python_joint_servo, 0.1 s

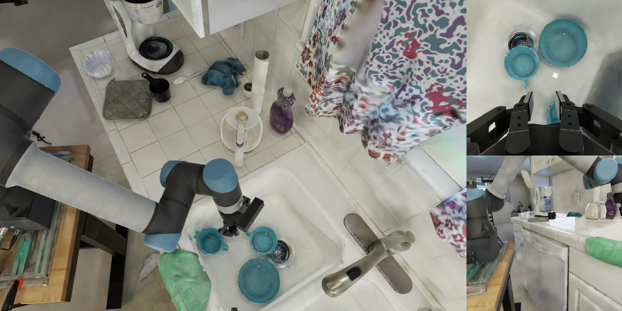R joints -200 -48 84 -138 -97 18, 743 -155 40, 16 -19 -97, -62 -78 5, 30. Camera 703 -387 948, 4 46 -88, 100 -8 1
arm.servo_j([-3.484, -0.840, 1.470, -2.415, -1.697, 0.312])
arm.gripper.move(0.030)

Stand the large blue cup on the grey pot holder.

arm.servo_j([-3.448, -0.786, 1.461, -2.288, -1.738, 0.502])
